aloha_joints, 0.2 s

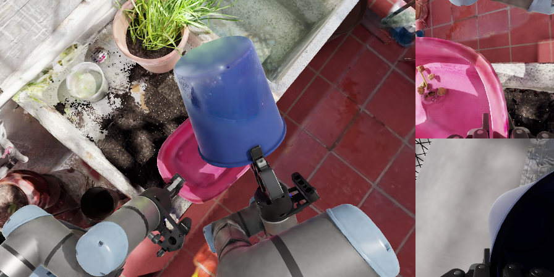R joints -46 -132 -133 122 92 89, 426 -61 332, 55 58 60, 44 41 -80, 11. L joints -104 -60 -149 -31 86 97, 307 73 161, 46 -19 -87, -80 33 -50, 19. Camera 319 1 960, 15 6 -99, 36 -93 0
[-1.814, -1.052, -2.594, -0.543, 1.503, 1.692, 0.22, -0.794, -2.301, -2.318, 2.125, 1.600, 1.548, 0.13]

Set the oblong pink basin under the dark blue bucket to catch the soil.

[-1.814, -1.052, -2.594, -0.543, 1.503, 1.692, 0.01, -0.797, -2.321, -2.309, 2.157, 1.601, 1.552, 0.00]
